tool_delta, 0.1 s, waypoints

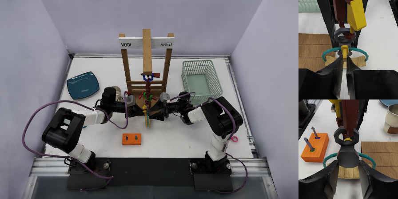R 18 855 422, -99 8 -8, -8 3 100, 34. L -29 837 419, 98 18 2, 3 -4 -100, 5. Camera 956, 1 86 51, 100 -1 0

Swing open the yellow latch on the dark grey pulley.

R501501499495500501466 L500498500501499500495
